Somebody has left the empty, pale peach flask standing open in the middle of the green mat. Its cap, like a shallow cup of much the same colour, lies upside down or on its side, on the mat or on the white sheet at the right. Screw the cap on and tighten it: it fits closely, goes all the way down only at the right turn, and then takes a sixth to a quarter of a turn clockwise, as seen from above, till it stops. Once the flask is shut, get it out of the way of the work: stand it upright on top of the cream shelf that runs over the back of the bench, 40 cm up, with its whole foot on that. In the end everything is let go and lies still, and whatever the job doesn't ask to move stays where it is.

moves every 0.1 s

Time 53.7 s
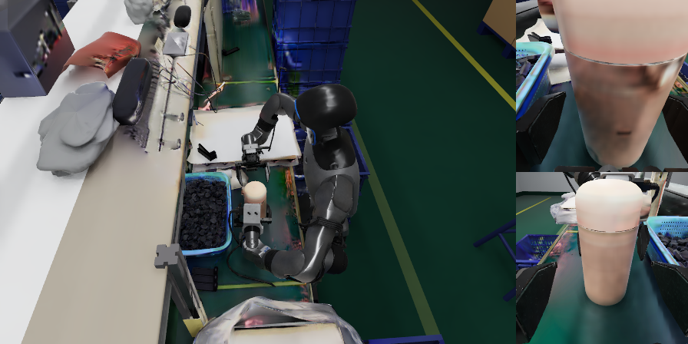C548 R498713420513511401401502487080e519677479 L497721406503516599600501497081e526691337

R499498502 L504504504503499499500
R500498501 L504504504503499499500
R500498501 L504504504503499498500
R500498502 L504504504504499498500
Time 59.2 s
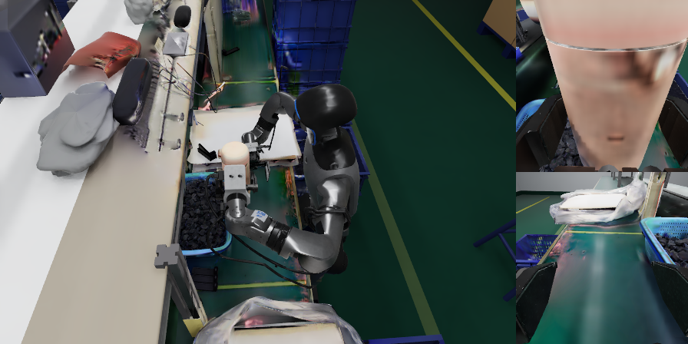C548 R498712421512511401401501488081e519676479 L487667393495520598600501505071e531662331

L501484494503499498490e503496499
L498494496
L497498496
L496499496
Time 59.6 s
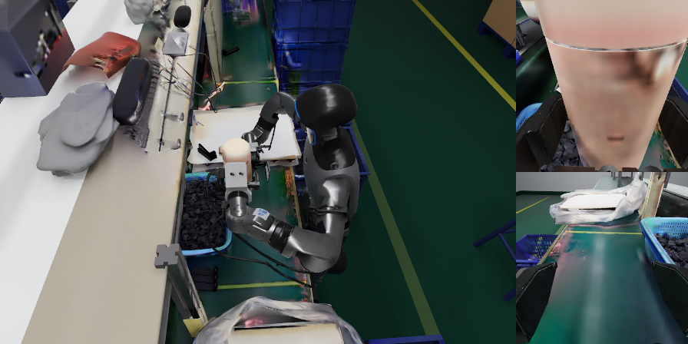C548 R498712421512511401401501488081e519676479 L488664393496519598600500504071e532661331

L496499497
L496499497
L497499498
L498500499
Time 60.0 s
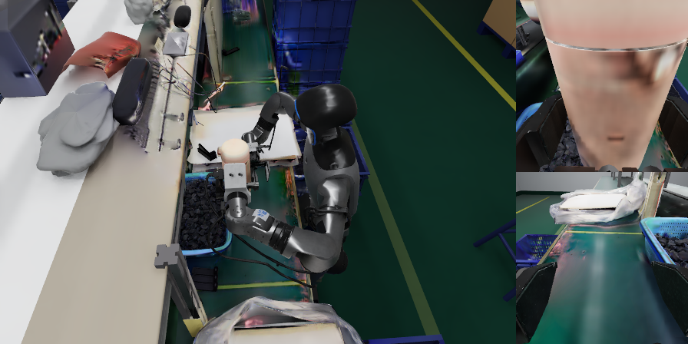C548 R498712421512511401401501488081e519676479 L487664392495518598600500506071e532661331

hold
hold
hold
hold
L497495498500498501490e500499500
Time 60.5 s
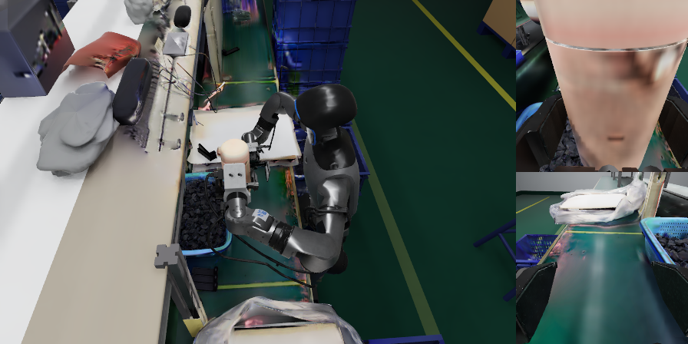C548 R498712421512511401401501488081e519676479 L487664392494518598600499506071e532661331

L490480494501494503490e499496501
L483456487504489506490e499493502
L482433481509485509490e498489503
L487417474514484509490e499487504
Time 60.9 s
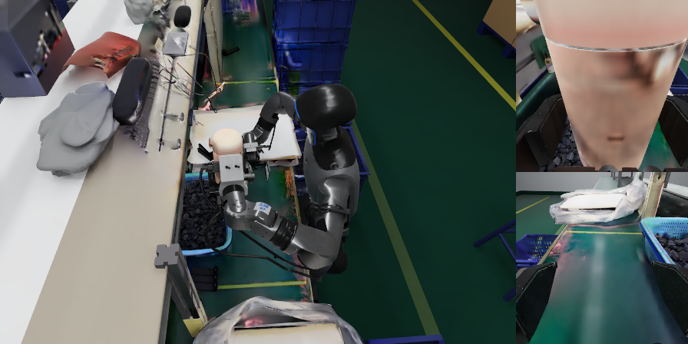C548 R498712421512511401401501488081e519676479 L482648387481512597598506519071e532658332

L498410471518485507490e500486504
L510412469521489506490e500486504
L519425471521494503490e502488503
L521443476518498502490e502491503
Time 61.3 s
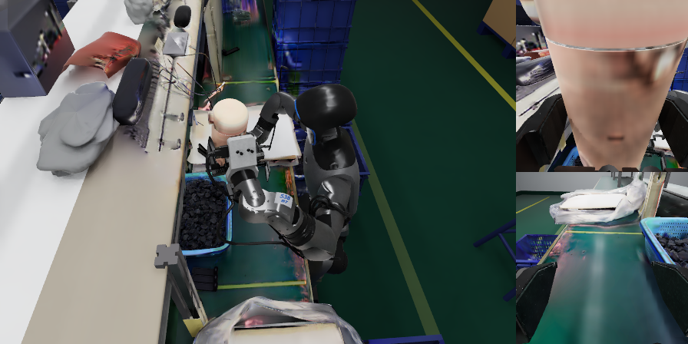C548 R498712421512511401401501488081e519676479 L485618377469486594594508532071e532654333

L516465485512499500490e501494502
L507486493505499499490e500498501
L501497499
hold
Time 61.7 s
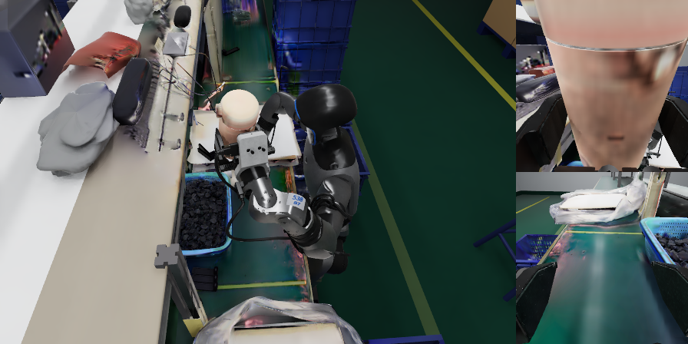C548 R498712421512511401401501488081e519676479 L489611375469478593594506532071e532652333

L497502500
L496503500
L496503500
L497503500
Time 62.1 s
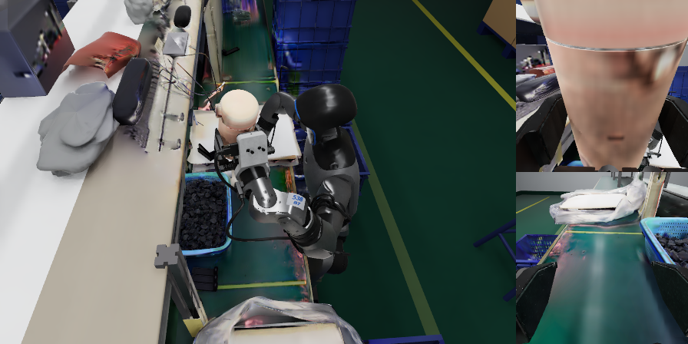C548 R498712421512511401401501488081e519676479 L489611375469479593594506533071e532652333

L497502500
L498502501
hold
hold
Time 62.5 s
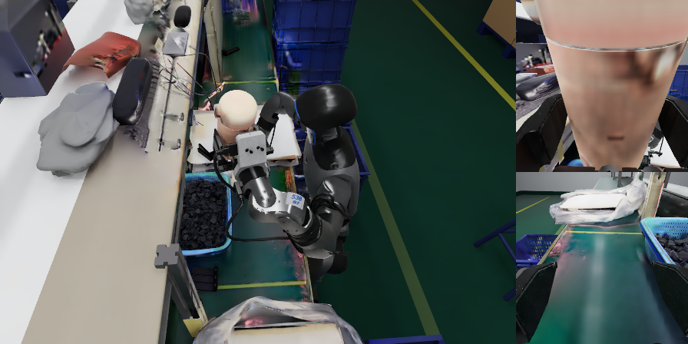C548 R498712421512511401401501488081e519676479 L488612375468480593594506533071e532652334

hold
hold
L495499499501499499490e498499501
L480498497501493497490e492496505
L459496494501484495490e485492510
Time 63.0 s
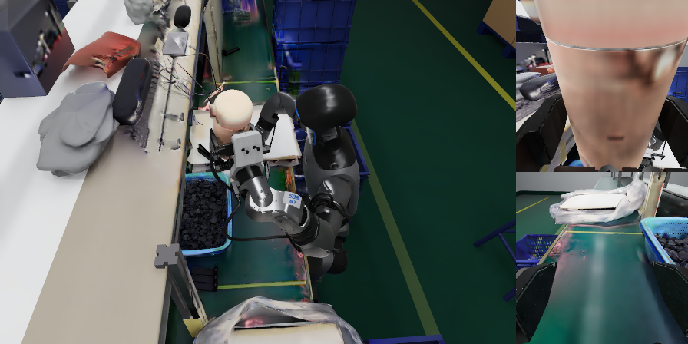C548 R498712421512511401401501488081e519676479 L486612375467479592594504535071e531652334

L439497490500474492490e480487516
L426501486499467488490e477483522
L421506483497462486490e477480528
L425510478494458485490e480478532
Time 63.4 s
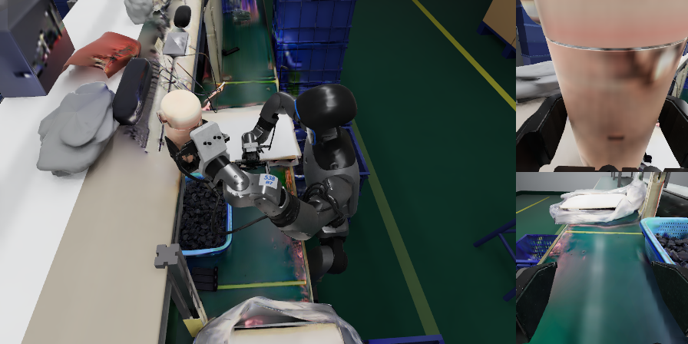C548 R498712421512511401401501488081e519676479 L459612372431488571572493569071e522646343

L435512474491457486490e485477534
L450513474489460487490e489478535
L464511473488463490490e494481532
L478508474489469492490e498485525
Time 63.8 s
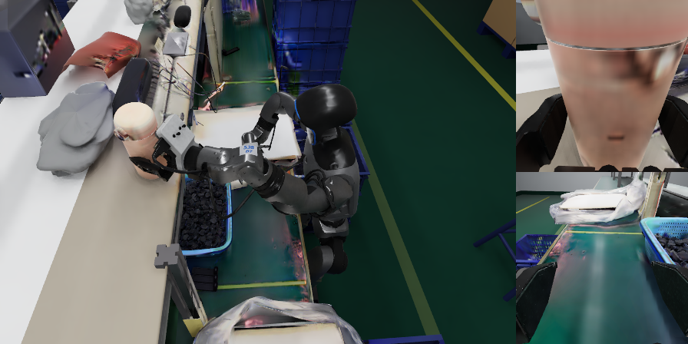C548 R498712421512511401401501488081e519676479 L442617365406508534534494594071e517639354

L490503482491479496490e500489517
L498498488494489499490e502494508
L501495496496496501490
L503493500497499502490
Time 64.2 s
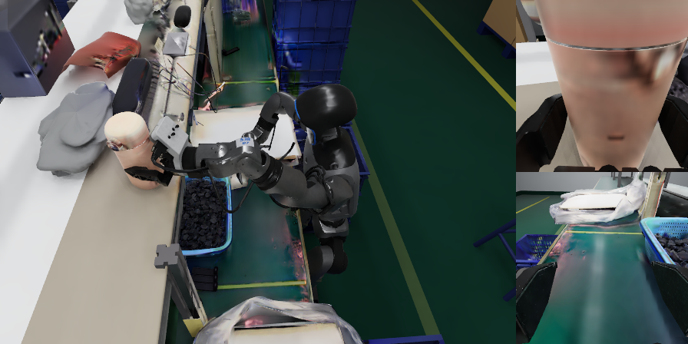C548 R498712421512511401401501488081e519676479 L439619361403513521521497598071e517637357

L503493502498500502490
L503492503497500502490
L502493501
L502495500
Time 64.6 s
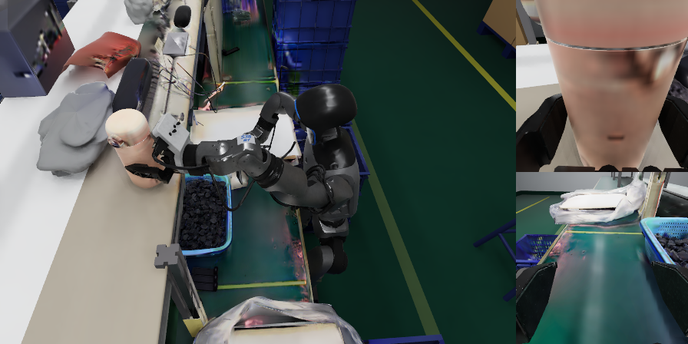C548 R498712421512511401401501488081e519676479 L440618361403513521521499598071e517637358

L501497500
L501498502
hold
hold
